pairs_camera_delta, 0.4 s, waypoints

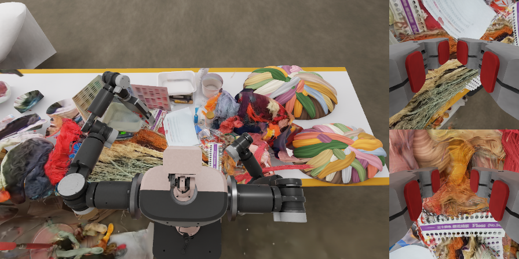R 278 187 1445, 8 36 93, -16 93 -34, 56. L -260 -37 1389, 32 48 82, 78 36 -51, 18. Camera 1473, 1 -46 -89

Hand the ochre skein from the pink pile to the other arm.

R: position x=+9 y=+10 z=+4 rotation rx=+0.2 ry=-0.1 rz=+0.0 grip=-1 | L: position x=+2 y=-2 z=+1 rotation rx=+0.2 ry=+0.1 rz=-0.5 grip=-1
